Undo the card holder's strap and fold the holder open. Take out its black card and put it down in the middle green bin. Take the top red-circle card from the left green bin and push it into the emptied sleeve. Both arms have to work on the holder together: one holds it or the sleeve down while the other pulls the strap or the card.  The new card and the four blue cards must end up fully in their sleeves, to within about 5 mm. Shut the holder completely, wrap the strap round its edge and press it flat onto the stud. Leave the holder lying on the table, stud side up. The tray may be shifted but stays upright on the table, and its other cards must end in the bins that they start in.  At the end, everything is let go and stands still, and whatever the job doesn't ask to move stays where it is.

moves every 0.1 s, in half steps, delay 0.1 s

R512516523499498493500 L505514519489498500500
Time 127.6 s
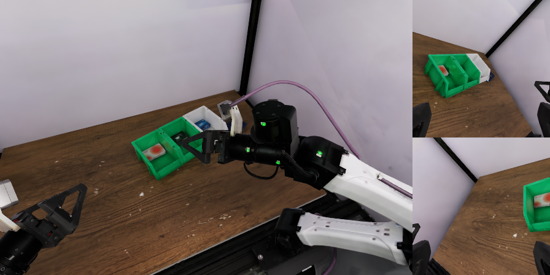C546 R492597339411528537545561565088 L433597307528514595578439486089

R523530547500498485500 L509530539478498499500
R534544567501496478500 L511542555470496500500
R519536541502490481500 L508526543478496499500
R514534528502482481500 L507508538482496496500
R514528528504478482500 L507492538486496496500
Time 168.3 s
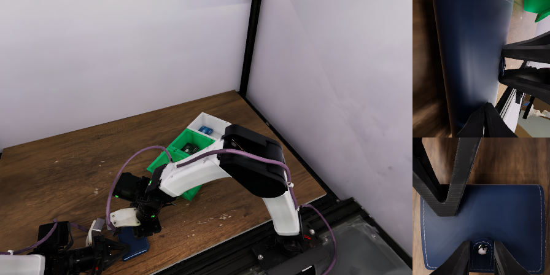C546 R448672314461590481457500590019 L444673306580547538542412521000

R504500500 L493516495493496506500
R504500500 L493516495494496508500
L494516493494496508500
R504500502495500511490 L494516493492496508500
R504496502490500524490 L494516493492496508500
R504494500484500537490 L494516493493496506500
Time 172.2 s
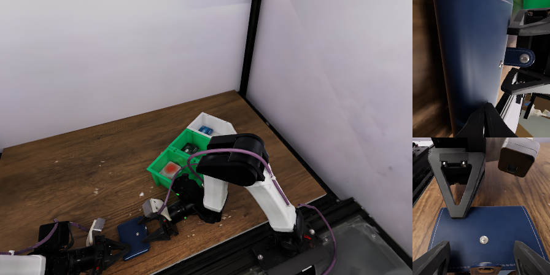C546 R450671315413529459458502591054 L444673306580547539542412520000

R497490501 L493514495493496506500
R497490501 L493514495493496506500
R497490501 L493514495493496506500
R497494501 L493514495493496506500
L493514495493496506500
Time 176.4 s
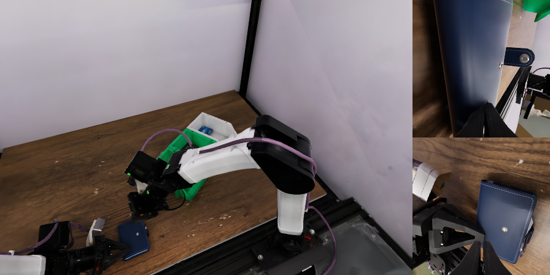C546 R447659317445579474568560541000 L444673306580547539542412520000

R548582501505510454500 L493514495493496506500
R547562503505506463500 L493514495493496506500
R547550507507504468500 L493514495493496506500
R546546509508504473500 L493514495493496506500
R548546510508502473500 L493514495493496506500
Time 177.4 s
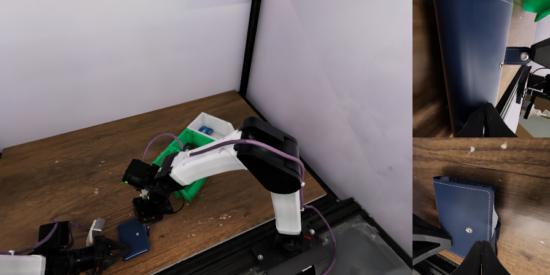C546 R454667318459589479579546541000 L444673306580547539542412520000

R549552508503500477500 L493514495493496506500
R546548505503500477500 L493514495493496506500
R540546502503500479500 L493514495493496506500
R537542501502500481500 L493514495493496506500
R537542501502500481500 L493514495493496506500
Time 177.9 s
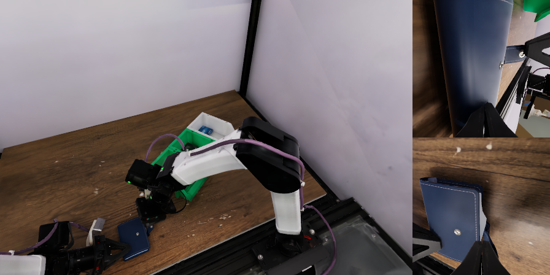C546 R455668320461590480580544541000 L444673306580547539542412520000

R537542501502500481500 L493514495493496506500
R535542500502500481500 L493514495493496506500
R533538499501500483500 L493514495493496506500
R525528498501500487500 L493514495493496506500
R516514498501500492500 L493514495493496506500
R504502500 L492514494493496506500
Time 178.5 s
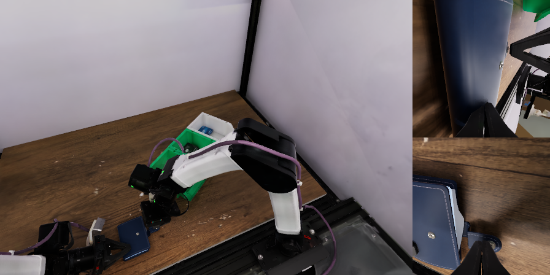C546 R460673320468593481583537541000 L444672306580547539542412520000

R496496500 L492514494493496506500
R494496499 L493514495493496506500
R492496499 L494514493493498506500
R492496499 L494514493493498506500
R494496499 L494514493493496506500
R494496499 L494514493493496506500
R493496501 L494514493493496506500
R494496499 L494514493493496506500
R493496501 L494514493493496506500
R493480497497500507500 L494514493493496506500
R494464493495500511500 L494514493493496506500
R496464479490500524500 L494514493493496506500
R498464464483500538500 L493514495493496506500
R500472456477500547500 L492514494493496506500
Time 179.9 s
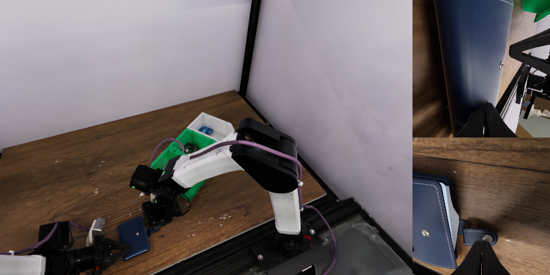C546 R462673318465591479582541541000 L444672306580547539542412520000

R491478457476502551500 L492514492493496506500
R474494469479502548500 L493496495493496506500
R467506481481502544500 L494478493493498506500
R465496491487502536500 L474476489492498509500
R469490497491502525500 L458476486490500509500
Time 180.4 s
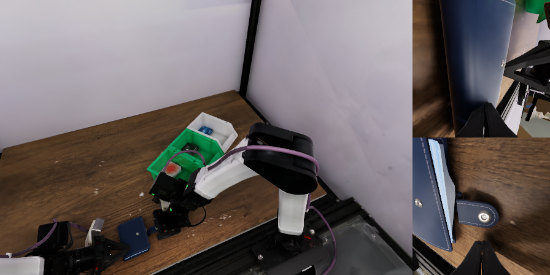C546 R462676312447580470571561536000 L443672305576552539546415524000

R479488497494502515500 L450484485493502506500
R489490495493502510500 L454488484498506504500
R496494494493502506500 L471488485504510500500
R500496496494502504500 L491486500511514494500
R504500495 L503482514518512493500
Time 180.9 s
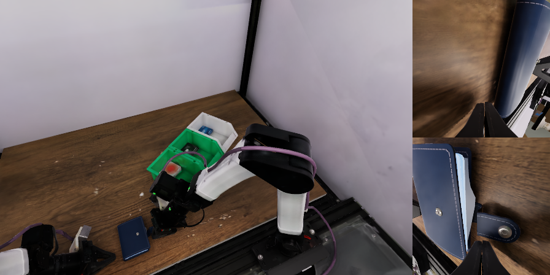C546 R459675312442575470567566534000 L433676299570563533552423537000

R503500497 L507482525522510490500
L504482530524506491500
L504484530523506493500
L507486529522504494500
L511486531521504496500
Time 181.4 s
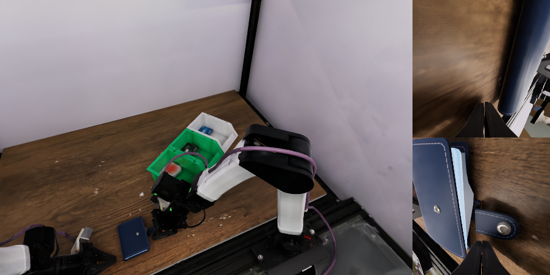C546 R460675312442575469567566533000 L434677300573560532550421535000

L512486532519504497500
L510486528517502496500
L506486522515502496500
L503488519513500495500
L504488517511502496500
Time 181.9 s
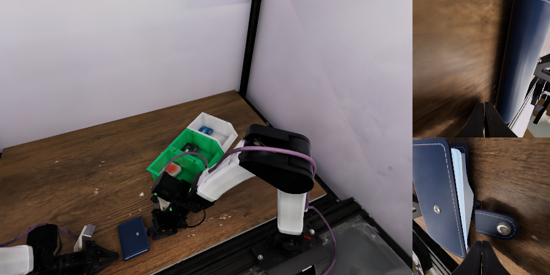C546 R460675312442575469567566533000 L435677301573559534551420531000

L504486517511502496500
L502488516511502496500
L502488516511502496500
L501488513510500498500
L501488512508500497500
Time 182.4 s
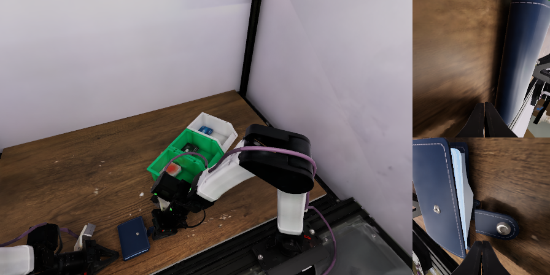C546 R460675312442575469567566533000 L435677302573558535551419529000

L501490507505500498500
L502490505
L504490502
L504490502
L504490502
L504490502
L504492502
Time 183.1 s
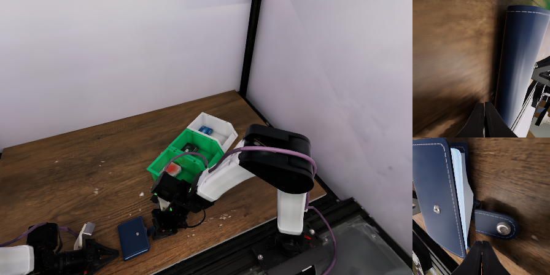C546 R460675312442575469567566533000 L435677303573558536551419528000

L504494502
L504494500
L504496500
L503496499
hold
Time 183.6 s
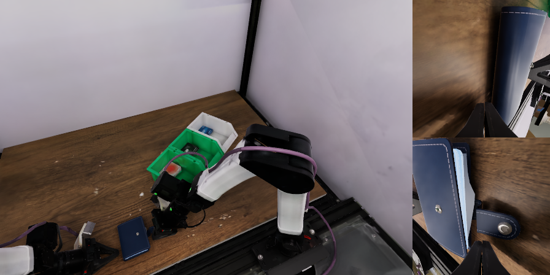C546 R460675312441575469567567533000 L435676303573557536551418527000

hold
hold
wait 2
R491500496
R480500491
R473500488
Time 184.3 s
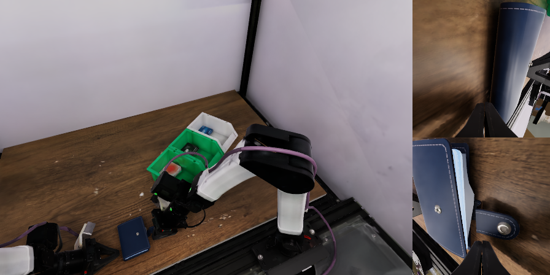C546 R460675312441575469568566533000 L436676303574557536550418528000

R467498490
R467500486
R472506484
R478504486
R480496487
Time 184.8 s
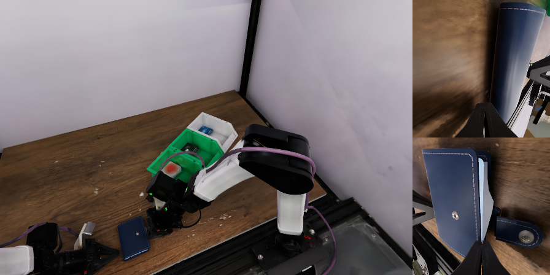C546 R456673311440574470567567533000 L436676303574557536550418528000

R477484488 L474494489
R474476489 L447486477
R477474488 L442484473
R471470487 L442474464498506505500
R465466485 L454470451490512509500
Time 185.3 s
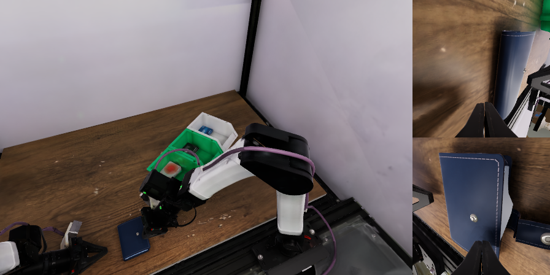C546 R453669311441575470568566532000 L425672304571557542550418527000

R461464485 L454466451484512511500
R449466482 L446462454481512518500
R443476480 L448456453480512522500
R436484476 L447454453477512523500
R430508471498498495500 L466470457479510517500
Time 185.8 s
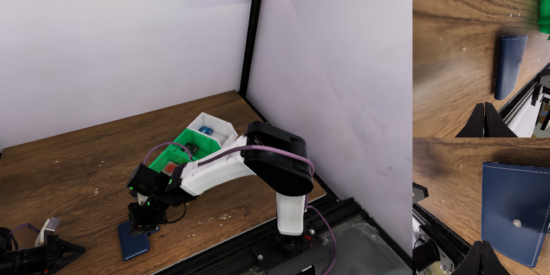C546 R444660309439573470565568533000 L413663301565566538559425529000

R434526471497500492500 L489490460481510509500
R440534472497500492500 L507506464484508502500
R448534473499500493500 L508508471487506501500
R456530476 L503508477491506500500
R461526479 L502508481493504501500
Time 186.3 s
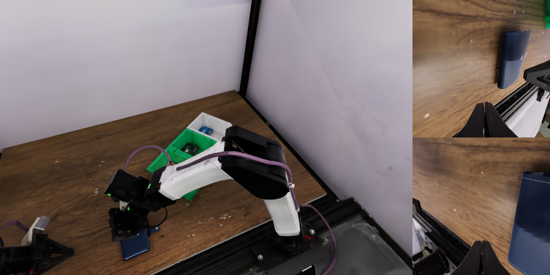C546 R434663306441574469566567533000 L411661298564570533562428532000

R467526481 L502506486493504501500
R470526485 L502506490
R470524483 L502504495
R470522483 L502502496
R471522481
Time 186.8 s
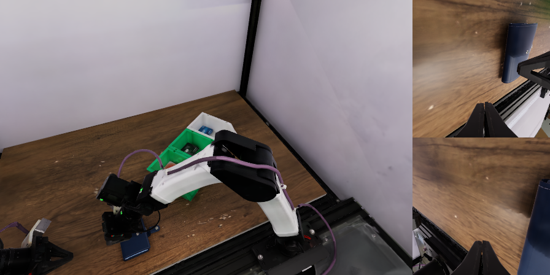C546 R430665304441575469567566532000 L411661296563571530563430533000

R471520481
R476518485
R480516487
R483514488
R486514487
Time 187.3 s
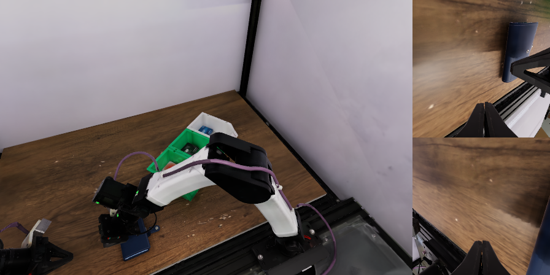C546 R428666304441575469568566532000 L411661296563571530563430533000

R486512487
R488512488
R490506493
R492498499
R493494501
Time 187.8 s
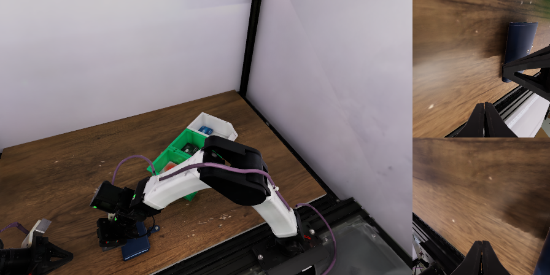C546 R427669302443576468568565533000 L411661296563571530563430533000

R495496502
R497498501
hold
hold
hold
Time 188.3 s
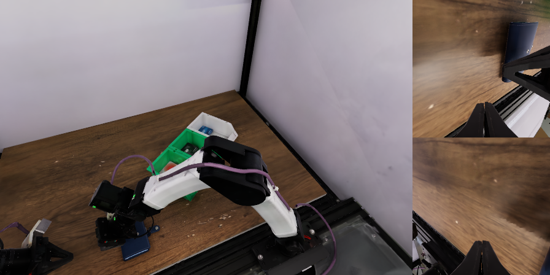C546 R426668302441575469567566533000 L411661296564571530563430533000

hold
R530492511
R557486520
R576480527
R587468531
R582458536500498509500
R580466531500496509500
R585482526499494506500 L522518505506500492500
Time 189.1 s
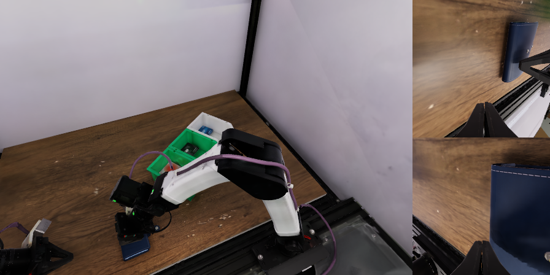C546 R442668307443577470570564531000 L411661296564571530563430533000

R585492524499494506500 L544536508509500484500
R584496522499492506500 L558546512511500481500
R569506517501492507500 L565548522516498479500
R549514513500492509500 L555542533519496482500
R537522505500492509500 L549540537521494483500
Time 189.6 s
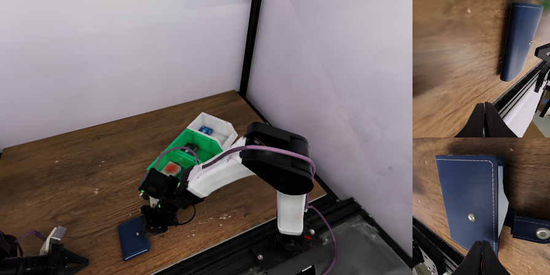C546 R455670312443577470570564531000 L423670295573562530554422531000

R525514502499492506500 L528524536517494490500
R512508499501494507500 L520514539515492496500
R503506497499494506500 L517508540513494499500
R504514495500494504500 L523508536509494500500
R510520493 L521504533508494501500
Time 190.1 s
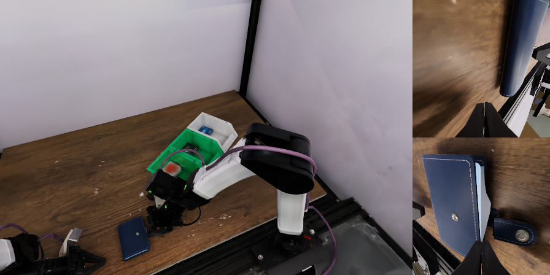C546 R456672313440575471568566532000 L430675298575557532550418528000

R514526493 L514500532508494501500
R516524494 L506496531510494502500
R516518494 L504494530510494502500
R518514495 L508494527510496502500
R518514495 L513494525511496500500
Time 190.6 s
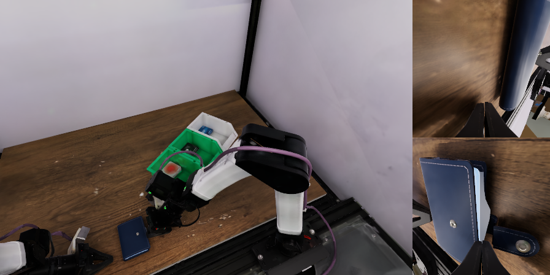C546 R455673313440574471567567532000 L433677300575558533550419530000

R520514494 L513492525511498500500
R518514493 L507492523511496500500
R518512495 L501490522510498502500
R511506496 L498490519508498501500
R509506495 L497490516508498501500
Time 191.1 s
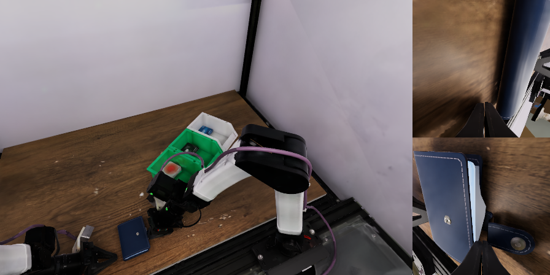C546 R457675312441574469566567533000 L434677301575557534549418530000

R508504497 L497490516510498502500
L497490516509500504500
L499492513507500503500
L500494509
L499498506
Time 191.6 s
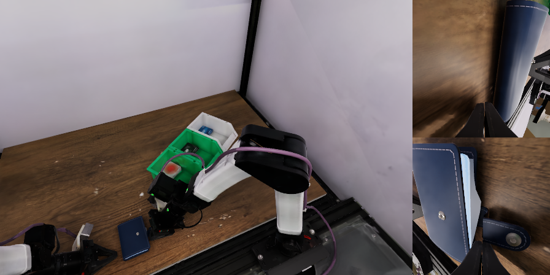C546 R458675312442575469567566533000 L434676303574557536550418528000

L499500502
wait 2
R497498501
R497498501
hold
R493498501 L504500502
R487498499 L507500503
R484498497 L507500503
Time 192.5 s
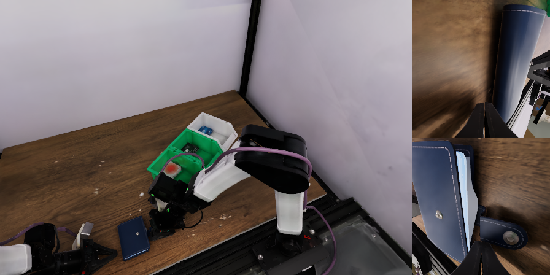C546 R458675312442575468567566533000 L435676303574557536550418527000

R478498495 L504500502
R476496496
R475496493
R477490492
R479488493
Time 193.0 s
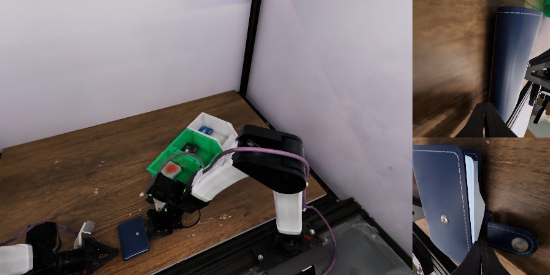C546 R456675311442575468567566534000 L435675304574557536550418527000

R482490496
R486492498
R489496500
R490498498
R490496498
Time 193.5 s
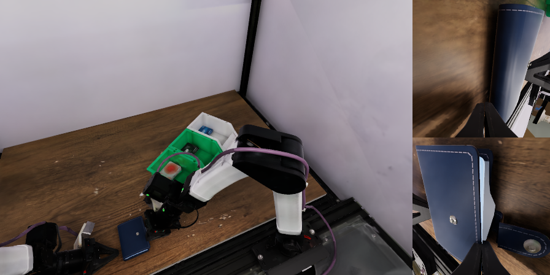C546 R455674311442575468567566533000 L435676303574557536550418527000

R489496500
R490496498
R491498500
R496500500
hold
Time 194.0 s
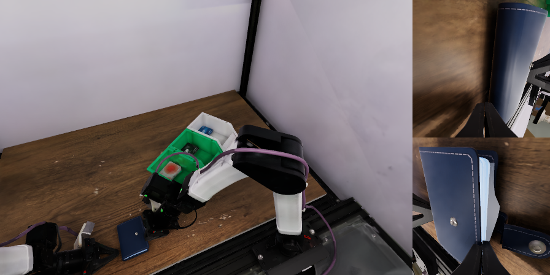C546 R454674311442575469568566533000 L435676303574557536550418527000

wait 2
R495494498
R487486494
R479478493
R474470491
R468468488
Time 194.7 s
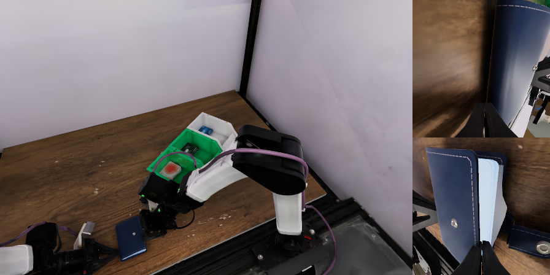C546 R451671310441574469567567533000 L435676303574557536550418528000

R468468488
R480482491
R495496496498502495500
R510508498499502493500
R513510499499502493500
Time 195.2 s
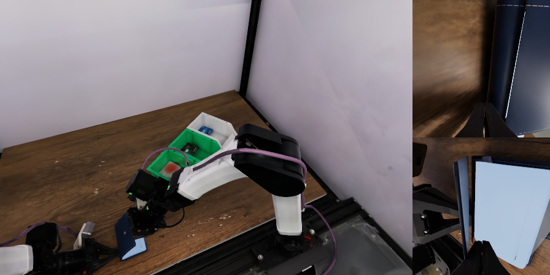C546 R445666308440573469565568533000 L435676303574557536550418528000

R512510499499500493500
R510508498
R509506500
R504504500
hold
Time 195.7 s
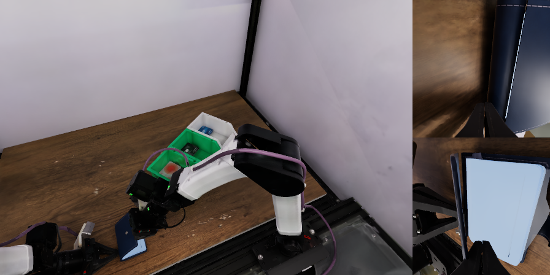C546 R447667308442575469568566533000 L435676303574557536550418528000

hold
hold
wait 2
L474494489
L448486475
L437482470
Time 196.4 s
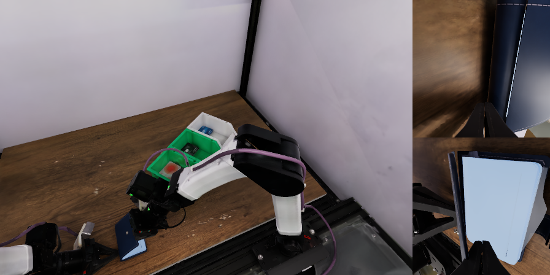C546 R447668308442576469568565533000 L432675302573557537550418529000

R487490499 L435468469498506505500
R479482497 L444460463493512510500
R474478495 L447456462488512512500
R467482490 L443448462486510516500
R463490484 L442442464483510519500
